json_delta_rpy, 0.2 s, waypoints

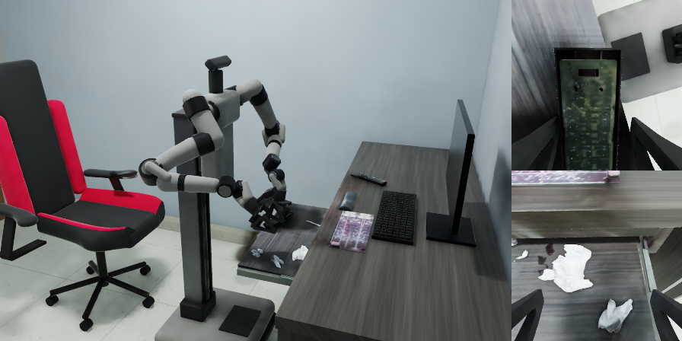R 398 -302 138, 84 -3 -54, -3 -100 1, 89. L 304 -29 16, -8 -21 -97, -95 30 1, 59. Base. Camera 825 -1692 877, -32 88 -34, 94 34 0

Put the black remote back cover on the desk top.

{"right": {"position": {"x": 0.2, "y": -0.2, "z": -0.3}, "rotation": {"roll": -0.7, "pitch": -0.1, "yaw": 0.0}}, "left": {"position": {"x": 1.9, "y": -0.5, "z": 0.3}, "rotation": {"roll": 0.2, "pitch": 0.1, "yaw": 0.2}, "grip": 0.67}, "base": {"forward": -0.3, "left": -0.2, "turn_left": 0.0}}
